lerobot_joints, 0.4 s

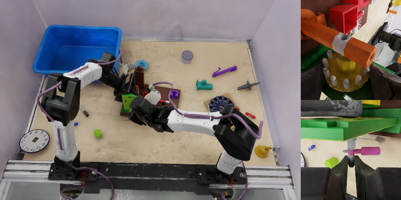R joints 62 97 58 -7 19 73, 230 77 96, 59 42 -69, -13 -80 -59, 10. L joints -16 115 79 -43 53 -12, 308 70 92, -14 -80 -59, -11 -58 81, 70. Camera -158 -1 963, 47 0 -88, 2 -100 2
{"right_j1.pos": 61.9, "right_j2.pos": 97.3, "right_j3.pos": 58.1, "right_j4.pos": -6.5, "right_j5.pos": 18.8, "right_j6.pos": 73.0, "right_grip.pos": 11, "left_j1.pos": -16.2, "left_j2.pos": 115.4, "left_j3.pos": 78.9, "left_j4.pos": -43.2, "left_j5.pos": 53.0, "left_j6.pos": -11.7, "left_grip.pos": 78}

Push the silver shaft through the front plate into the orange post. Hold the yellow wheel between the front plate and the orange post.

{"right_j1.pos": 61.5, "right_j2.pos": 96.8, "right_j3.pos": 58.5, "right_j4.pos": -6.9, "right_j5.pos": 20.1, "right_j6.pos": 72.8, "right_grip.pos": 0, "left_j1.pos": -16.1, "left_j2.pos": 115.6, "left_j3.pos": 79.1, "left_j4.pos": -43.3, "left_j5.pos": 53.0, "left_j6.pos": -11.6, "left_grip.pos": 97}
